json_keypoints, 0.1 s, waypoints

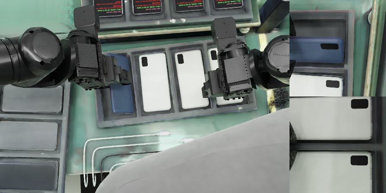R 316 -148 28, 2 0 -100, 5 -100 0, 11. L 356 103 57, 3 -19 -98, 4 -98 19, 38. Camera 150 46 929, 19 -1 -98, -8 -100 0
{"right": {"points": [313.4, -148.4, 148.5, 315.2, -132.5, 28.5, 316.6, -163.7, 28.4]}, "left": {"points": [352.1, 126.4, 174.3, 356.9, 75.2, 62.1, 354.4, 131.6, 51.0]}}

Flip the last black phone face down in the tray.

{"right": {"points": [313.5, -148.0, 148.5, 315.4, -138.2, 28.5, 316.2, -158.2, 28.6]}, "left": {"points": [351.4, 128.5, 159.1, 355.9, 71.7, 47.8, 353.0, 140.7, 34.7]}}
